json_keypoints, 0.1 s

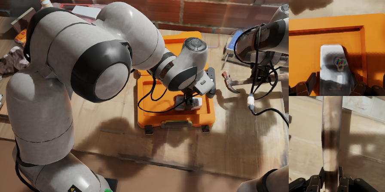R 506 -308 96, 0 0 -100, -97 -24 0, 30. L 414 -44 32, 0 0 -100, -100 -6 0, 70. Camera -107 -6 915, 51 14 -85, 15 -99 -8
{"right": {"points": [505.7, -307.8, 216.2, 530.1, -302.4, 96.2, 482.0, -314.2, 96.1]}, "left": {"points": [413.8, -43.4, 151.9, 369.0, -46.2, 31.9, 458.5, -41.2, 31.9]}}

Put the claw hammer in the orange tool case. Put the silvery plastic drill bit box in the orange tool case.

{"right": {"points": [505.8, -307.9, 216.2, 515.8, -306.0, 96.2, 496.4, -310.8, 96.2]}, "left": {"points": [413.1, -36.6, 201.6, 368.3, -39.1, 81.7, 457.4, -34.3, 81.5]}}
